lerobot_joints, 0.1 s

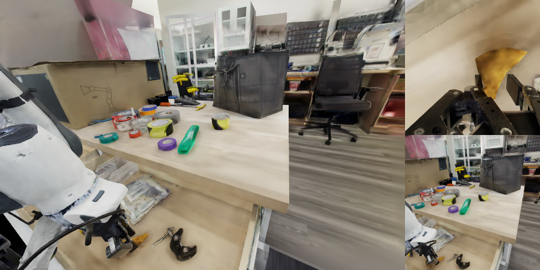R joints -48 33 14 -143 31 190 -39, 372 -310 -122, 19 -12 -98, 52 85 0, 37. Camera 269 -600 281, 79 42 -44, 43 -90 -7
{"j1.pos": -48.3, "j2.pos": 32.7, "j3.pos": 13.5, "j4.pos": -142.9, "j5.pos": 31.5, "j6.pos": 189.7, "j7.pos": -38.9, "grip.pos": 42}

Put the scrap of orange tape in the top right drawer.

{"j1.pos": -48.0, "j2.pos": 33.1, "j3.pos": 13.3, "j4.pos": -142.5, "j5.pos": 31.8, "j6.pos": 189.9, "j7.pos": -39.2, "grip.pos": 0}
